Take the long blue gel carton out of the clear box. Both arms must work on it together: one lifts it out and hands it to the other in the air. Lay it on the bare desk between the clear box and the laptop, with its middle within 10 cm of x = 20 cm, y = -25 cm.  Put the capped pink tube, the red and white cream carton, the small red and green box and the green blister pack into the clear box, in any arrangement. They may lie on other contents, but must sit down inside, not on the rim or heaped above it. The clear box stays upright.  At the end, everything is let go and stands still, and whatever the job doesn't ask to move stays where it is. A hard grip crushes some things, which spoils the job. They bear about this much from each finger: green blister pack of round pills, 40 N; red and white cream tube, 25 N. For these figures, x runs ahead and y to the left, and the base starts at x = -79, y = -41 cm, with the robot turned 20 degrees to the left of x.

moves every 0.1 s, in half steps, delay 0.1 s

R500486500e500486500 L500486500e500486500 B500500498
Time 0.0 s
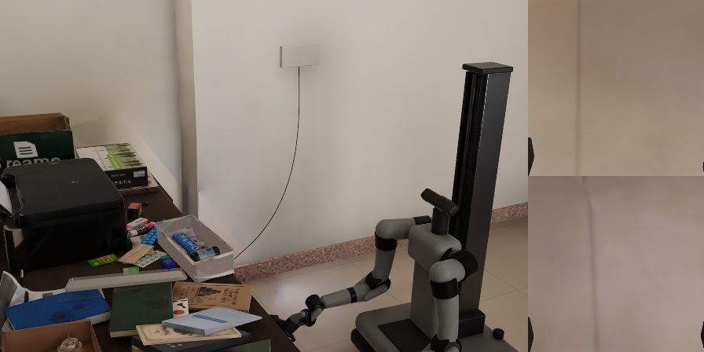C520 R502879784428568487466481592089e614823813 L547876655434566464468520593089e654823703

R503476499e501472498 L497466497e499472497
R501462498e500464500 L497454497e499462497
R501460498e501460498 L495450496e499460497
R503458499e501458498 L495448496e499456497
R503458499e501456498 L495446496e499454497
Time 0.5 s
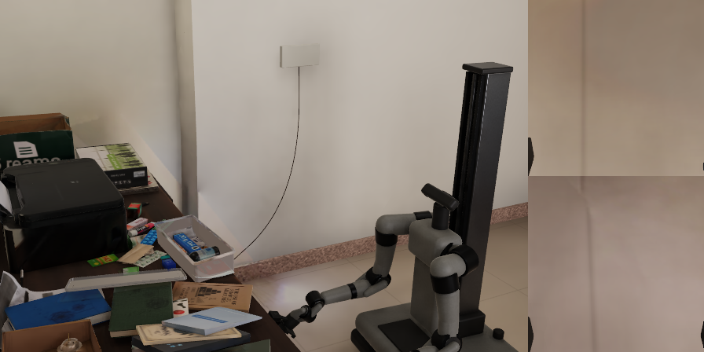C520 R502874784428568487466481592089e614817813 L547871655435566464468520593089e654817703

R501456498e501456498 L497448497e499454497
R503458499e501456498 L495448496e499456497
R503458499e501458498 L494448498e498456499
R503458499e501458498 L497448497e499456497
R501456498e500456500 L497448497e499456497
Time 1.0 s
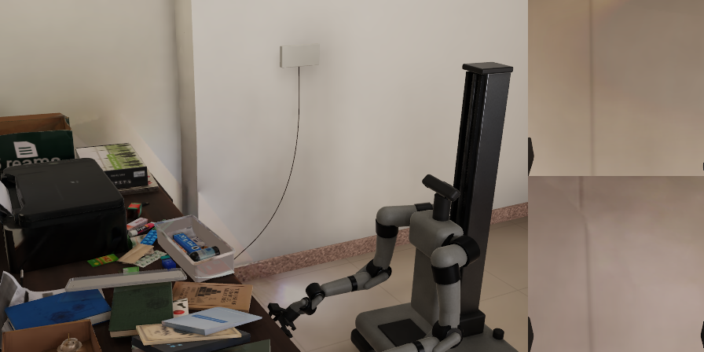C520 R502865784428568487466481592089e614808813 L547862655435566464468519593089e654808703

R501456498e500456500 L495448496e499456497
R503458499e501456498 L494448498e498456499
R503458499e501458498 L495448496e499456497
R501458498e501456498 L497448497e499454497
R501456498e501456498 L497448497e499456497
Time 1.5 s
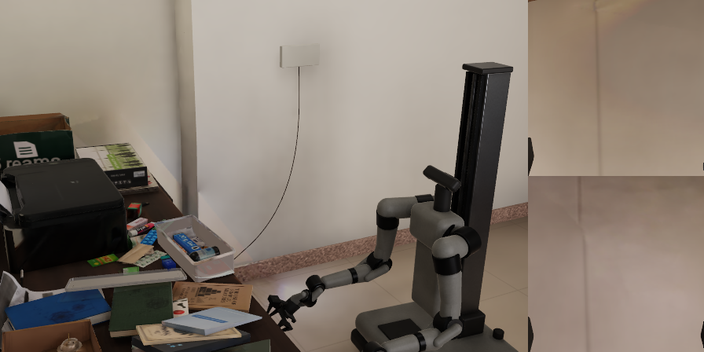C520 R502856784428568487466481592089e614800813 L547854655435566464468519593089e654800703

R503458499e501456498 L495448496e499454497
R503460499e501458498 L495448496e498456499
R503460499e501458498 L497448497e499456497
R503458499e501458498 L497448497e499456497
R503458499e501456498 L495448496e499456497
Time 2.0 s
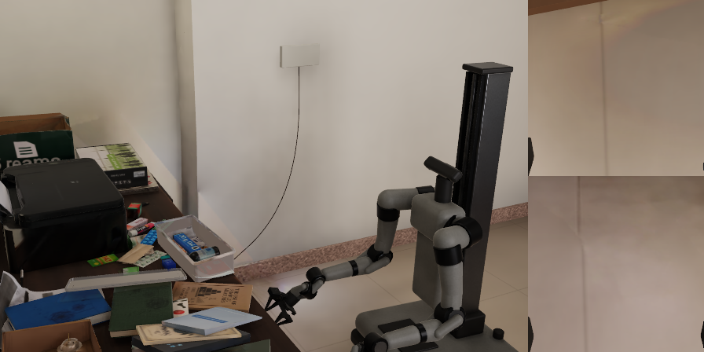C520 R502847784428568487466481592089e614791813 L547845655435566464468519593089e654791703

R501458498e501456498 L494448498e498456499
R501458498e501456498 L494448498e499454497
R500458500e501456498 L497448497e499454497
R502458501e500456500 L497448497e499456497
R502458501e500456500 L496448499e498456499
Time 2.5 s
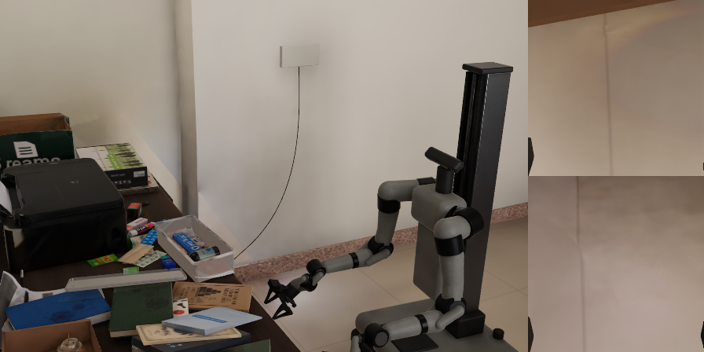C520 R502839784428568487466481592089e614782813 L547836655435566464468519593089e654782703

R502458501e500458500 L494448498e498456499
R501458498e501458498 L495448496e499456497
R501458498e501458498 L497448497e499456497
R503458499e501456498 L495448496e499454497
R502458501e500456500 L494448498e498454499
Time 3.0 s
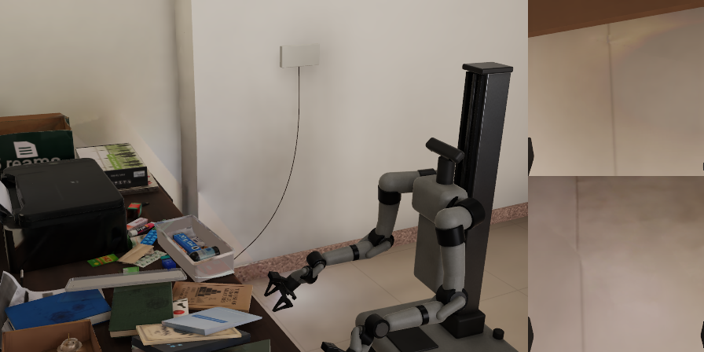C520 R502830784428568487466481592089e614774813 L547827655435566464468519593089e654774703

R502458501e500456500 L496448499e499454497
R501458498e501456498 L496448499e499456497
R501458498e501458498 L497448497e499456497
R501458498e501458498 L494448498e498456499
R502458501e500456500 L494448498e498456499
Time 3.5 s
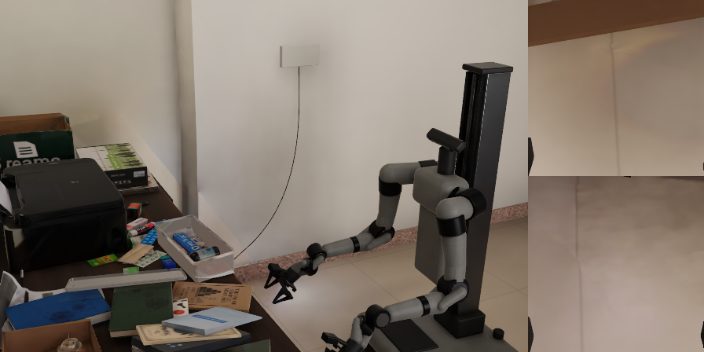C520 R502821784428568487466481592089e614765813 L547818655435566464468519593089e654765703

R502458501e500456500 L497448497e499454497
R503458499e501456498 L497448497e499454497
R501458498e501456498 L497450497e499456497
R501458498e501458498 L496450499e498456499
R500456500e500458500 L497450497e499456497
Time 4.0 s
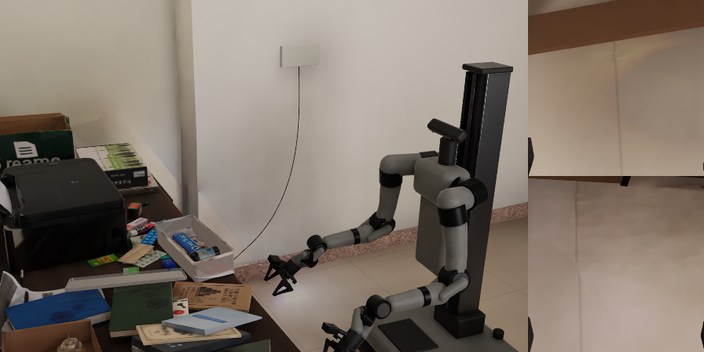C520 R502812784428568487466481592089e614756813 L547809655435566464468519593089e654756703

R502458501e500456500 L496450499e499456497
R502460501e501456498 L496448499e498454499
R503458499e501456498 L496448499e498454499
R501456498e501456498 L496450499e498456499
R500458500e500458500 L496450499e499456497
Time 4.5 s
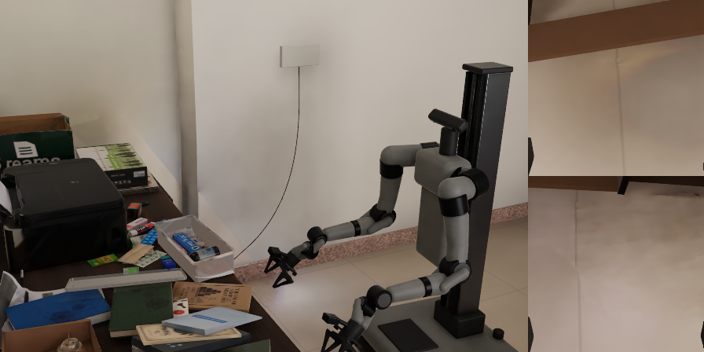C520 R502804784428568487466481592089e614747813 L547801655435566464468519593089e654747703

R502458501e500458500 L497450497e499456497
R503458499e501458498 L496450499e498456499
R503458499e501456498 L496450499e498456499
R501460498e501458498 L496452499e498458499
R501474498e501472498 L497466497e499472497
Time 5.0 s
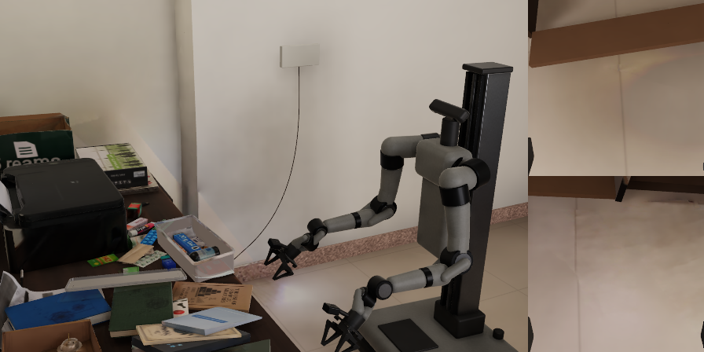C520 R502795784428568487466481592089e614739813 L547792655435566464468519593089e654739703

R501488498e500486500 L497480497e499484497
R500496500e500496500 L496488499e499494497
Re501498498 L496492499e498496499
Re501500498 L496492499e498498499
L497492497
L499494497
L498494499
L498494499
hold
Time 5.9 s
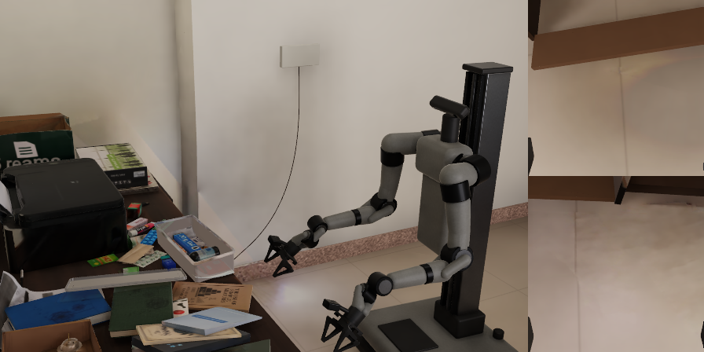C520 R502792784428568487466481592089e614736813 L547789655434566464468519593089e654736703

hold
R502484501e500484500 L500484500e500484500
R502470501e500470500 L500470500e500470500
R502460501e500460500 L500460500e500460500
R502460501e500458500 L500458500e500458500
R502458501e500458500 L500458500e500458500
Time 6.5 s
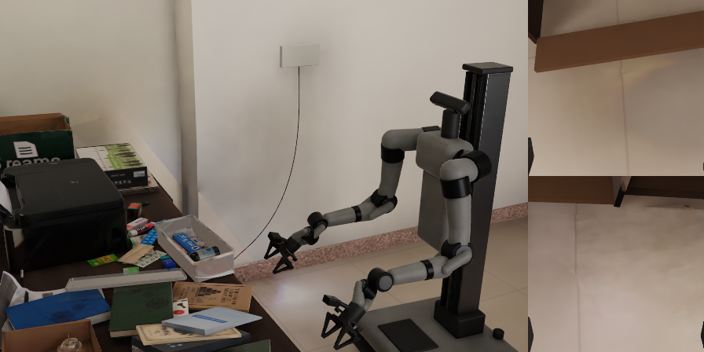C520 R502788784428568487466481592089e614732813 L547785655434566463468520593089e654732703

R501458503e500456500 L500458500e500456500
R499458502e500456500 L500456500e500456500
R500458500e500456500 L500456500e500456500
R500456500e500456500 L500458500e500456500
R500456500e500456500 L500456500e500456500
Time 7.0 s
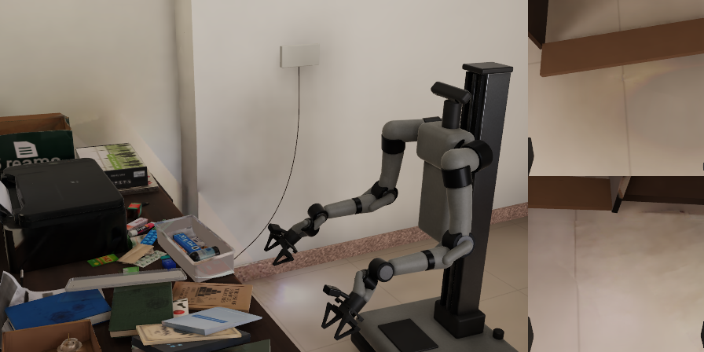C520 R502779784428568487466481592089e614723813 L547776655434566463468520593089e654723703

R500456500e500456500 L500458500e500456500
R500456500e500456500 L500458500e500456500
R500456500e500456500 L501458498e500456500
R500456500e500456500 L501456498e500456500
R500456500e500456500 L500456500e500456500
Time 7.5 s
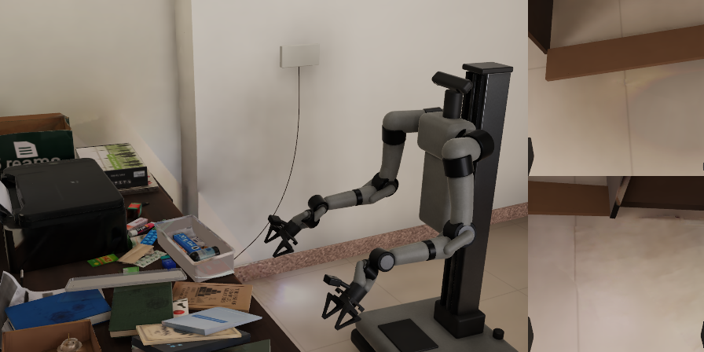C520 R502771784428568487466481592089e614714813 L547767654434566463468520593089e654714703

R500456500e500458500 L502458501e500456500
R500456500e500458500 L500458500e500456500
R500458500e500458500 L500458500e500456500
R500458500e500456500 L500458500e500456500
R500456500e500456500 L500458500e500456500
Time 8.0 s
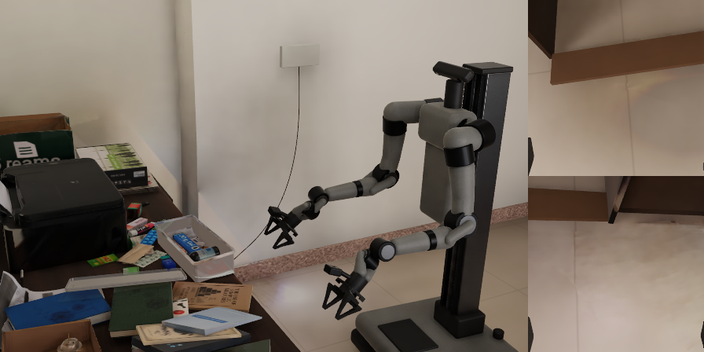C520 R502762784428568487466481592089e614705813 L547759654434566463468520593089e654705703

R500454500e500456500 L500458500e500456500
R500456500e500456500 L500458500e500456500
R500458500e500456500 L500458500e500456500
R500458500e500456500 L500456500e500456500
R500456500e500456500 L500456500e500456500
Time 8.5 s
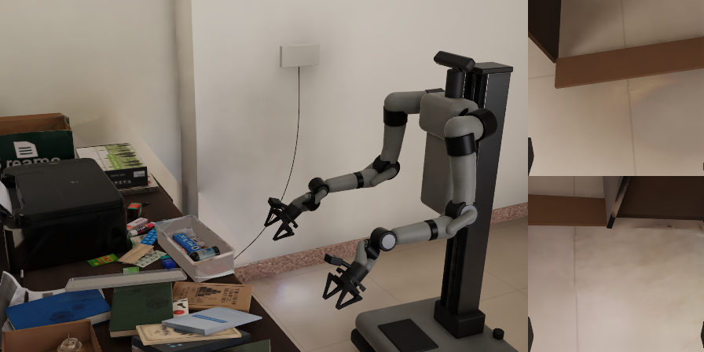C520 R502753784428568487466481592089e614697813 L547750654434566463468520593089e654697703

R500454500e500456500 L500456500e500456500
R500456500e500456500 L500456500e500456500
R500458500e500458500 L500456500e500456500
R500456500e500458500 L500456500e500458500
R500456500e500458500 L500456500e500456500
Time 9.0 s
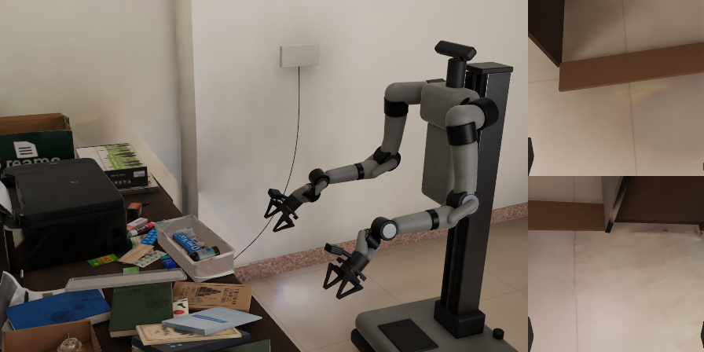C520 R502744784428568487466481592089e614688813 L547741654434566463468520593089e654688703

R500458500e500456500 L500456500e500456500
R502458501e500456500 L500456500e500456500
R500454500e500456500 L500456500e500456500
R500456500e500456500 L500456500e500456500
R500458500e500456500 L500456500e500456500
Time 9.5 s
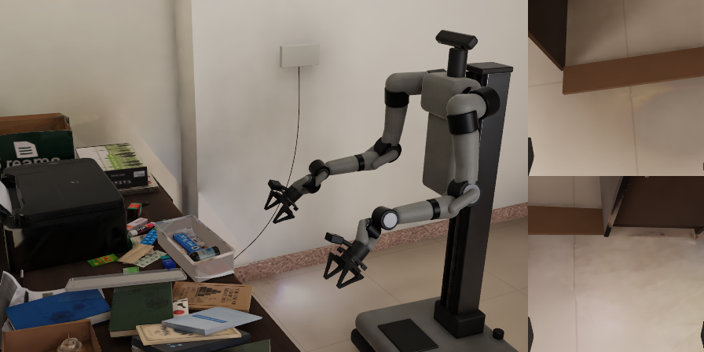C520 R502736784428568487466481592089e614679813 L547732654434566463468520593089e654679703

R500458500e500458500 L500456500e500456500
R500456500e500458500 L500456500e500456500
R500456500e500456500 L500456500e500456500
R500456500e500456500 L500456500e500456500
R500456500e500456500 L500458500e500456500
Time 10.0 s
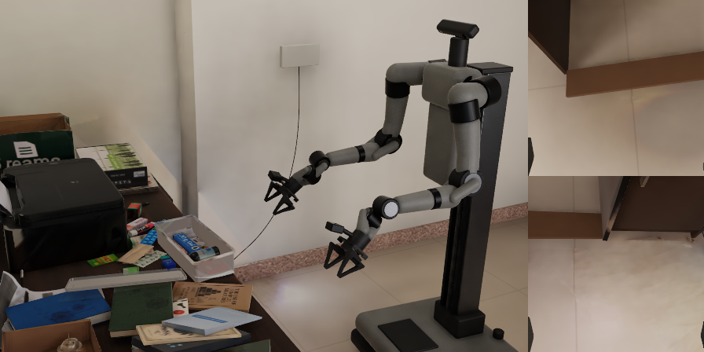C520 R502727784428568487466481592089e614670813 L547724654434566463468520593089e654670703

R500456500e500458500 L500458500e500456500
R500456500e500456500 L499456502e500456500
R500458500e500456500 L499456502e500456500
R502458501e500456500 L500456500e500456500
R500456500e500458500 L500456500e500456500
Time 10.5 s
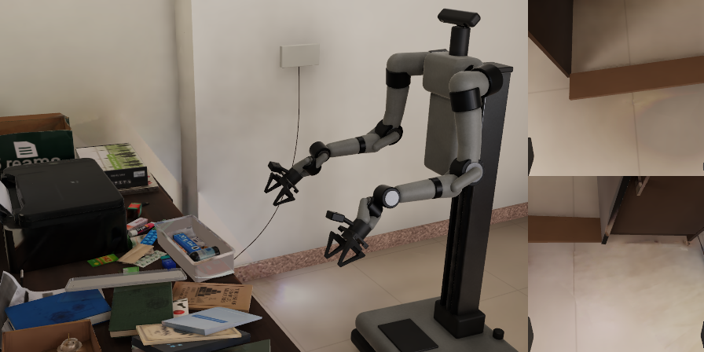C520 R502718784428568487466481592089e614662813 L547715654434566463468520593089e654662703

R500456500e500458500 L499456502e500458500
R500458500e500458500 L499456502e500458500
R501458503e500456500 L500458500e500456500
R499456502e500456500 L500456500e500456500
R500458500e500458500 L500458500e500458500
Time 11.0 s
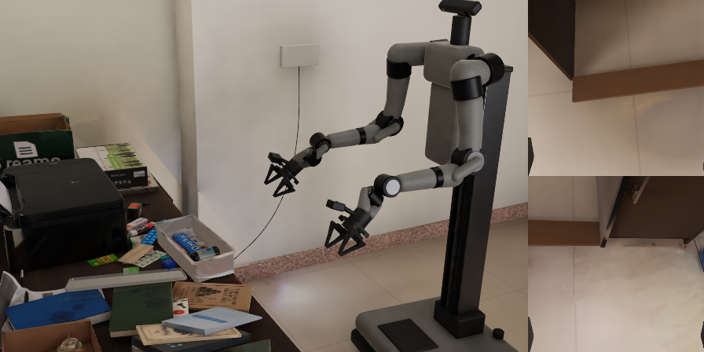C520 R502709784428568487466481592089e614653813 L547706654434566463468520593089e654653703

R502474501e500472500 L499472502e500472500
R500488500e500486500 L499486502e500486500
Re500496500 L500496500e500496500
Re500498500 Le500498500
R501496498e500498500 Le500498500
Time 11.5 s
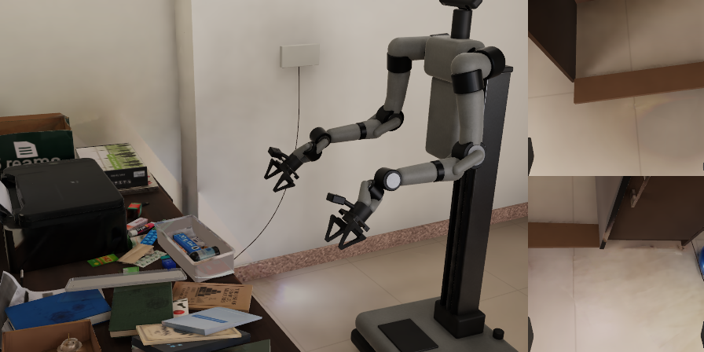C520 R502705784428568487466481592089e615649814 L547702654434566463468520593089e655649702

R500496500
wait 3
R510488495501494498500 L509492512501512496500
R518478491500486494500 L517486523502522494500
R531460485501474490494 L532478541501538490494
R541452481503468486494 L548484555503550484494
R548446479505464487492 L558482559505556480492
R552444480505462485500 L559476555503558480495
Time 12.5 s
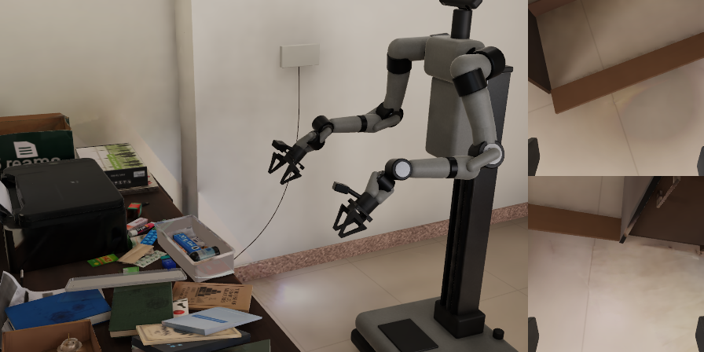C520 R508696780436573476448483584083e615647823 L552696663431570485498519598082e665645692

R554444481505462485493 L558474559502560482492
R552442480505462485500 L560474559502560482494
R546436478503462486494 L557474561502560482492
R546434478503462486500 L554472562504560482495
R547438481505462485493 L555468560504560482492
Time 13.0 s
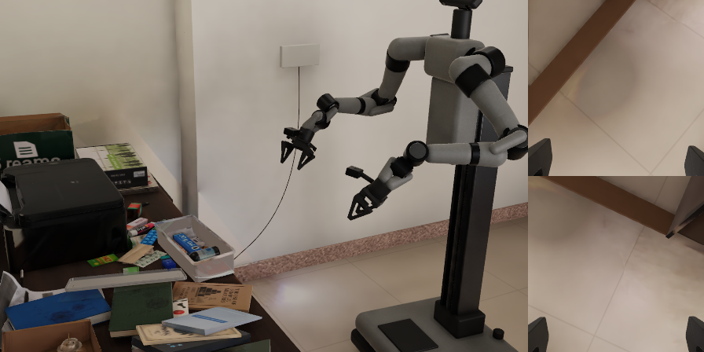C520 R521683774458581460422490562072e611636838 L565689678444580521550512586068e676630675

R550438479505460485495 L550460556502560484495
R540442484504466489494 L543464551503552486494
R534450487505472491500 L536470542501544490500
R527466490503480491500 L526480528500532494500
R520474492503486492500 L520484522500524494500
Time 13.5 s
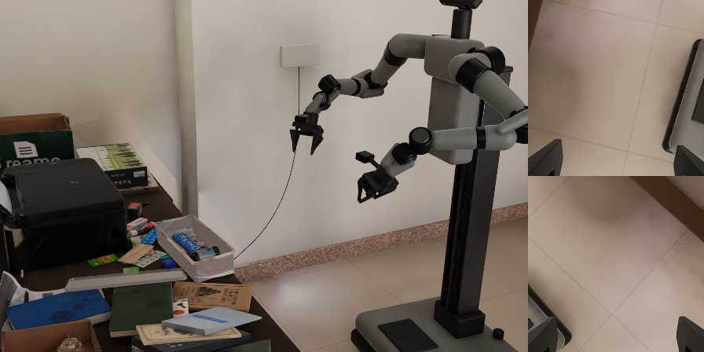C520 R531670770480586453407498536063e604623847 L576682691469584544583501556058e677616666

R509486499501494496500 L511492510499512496500
R508494496 L502492505
R504498499 L499496502
R504498499
R504498499
R504498499
hold
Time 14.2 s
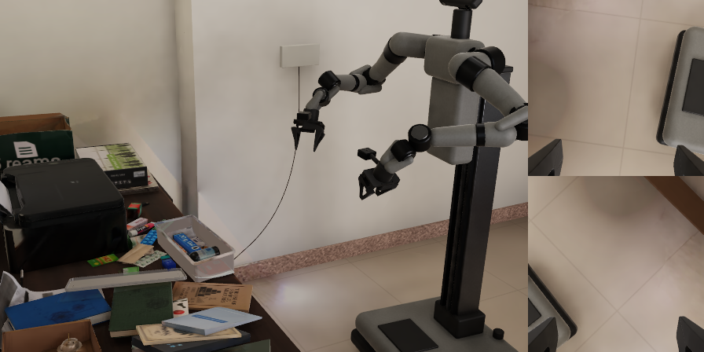C520 R533668769484587453405500533063e602619848 L578680693474585546587499550058e676613665

B505500500
B510500500
B515500500
B518500500
B519500500
B519500500
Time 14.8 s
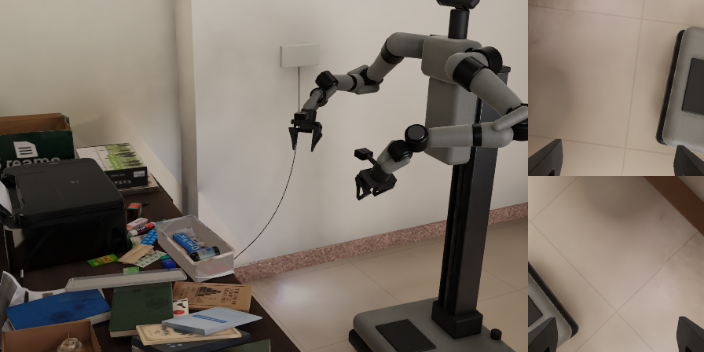C520 R530668768484587453405500532063e599619847 L574680692474585546587499549058e673613664

B519500500
B519500500
B519500500
B519500500
B518500500
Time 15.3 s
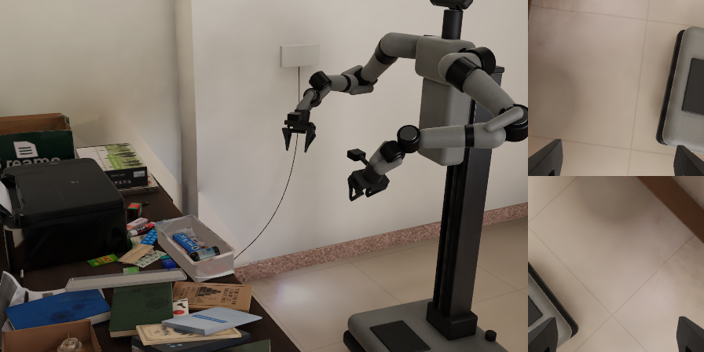C520 R524667766484587453405500532063e593619845 L569680690474585546587499549058e667613662

B518500500
B518500500
B519500500
B519500500
B519501500
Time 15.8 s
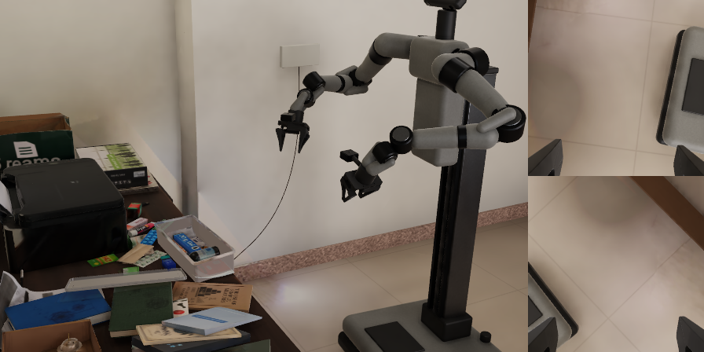C520 R518667764484587453405500532063e588619843 L563680688474585546587499549058e662613660

B519501500
B519501500
B519501500
B519501500
B519501500
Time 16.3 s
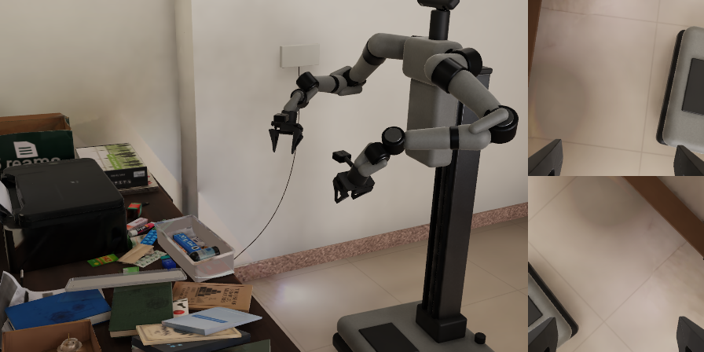C520 R513667762484587453405500532063e582619841 L557680686474585546587499549058e656613657

B519501500
B519501500
B519501500
B519501500
B519501500
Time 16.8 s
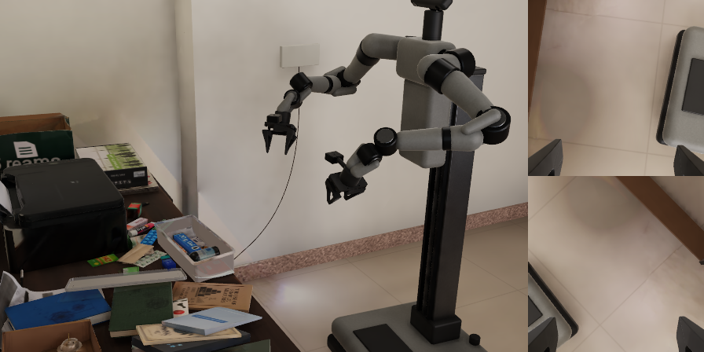C520 R507667760484587453405500532063e576619839 L551680684474585546587499549058e650613655

B518501500
B518501500
B518501500
B519501500
B519501500
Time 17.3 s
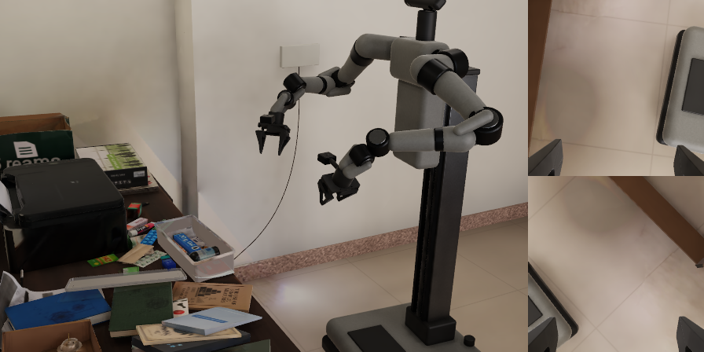C520 R501667758484587453405500532063e570619837 L546680682474585546587499549058e645613653

B519501500
B519501500
B519501500
B519501500
B519501500
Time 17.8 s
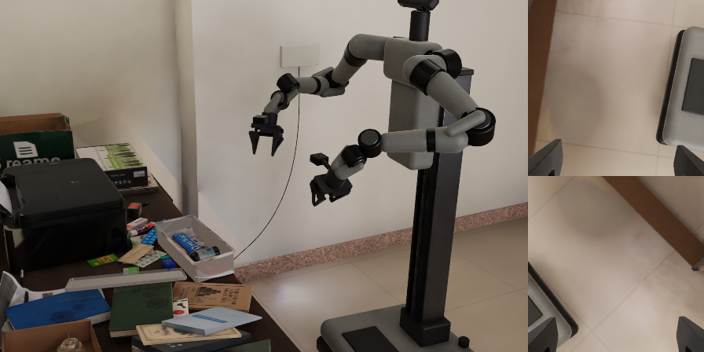C520 R495667756484587453405500532063e564619835 L540680680474585546587499549058e639613651

B519501500
B519501500
B519501500
B519502500
B519502500
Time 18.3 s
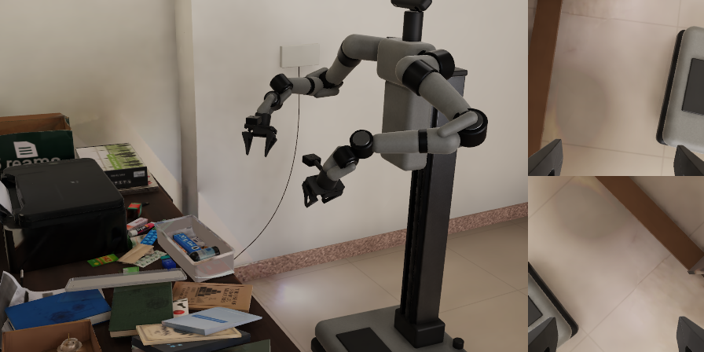C520 R490667754484587453405500532063e559619833 L534680678474585546587499549058e633613649

B519502500
B518501500
B518501500
B518501500
B519501500
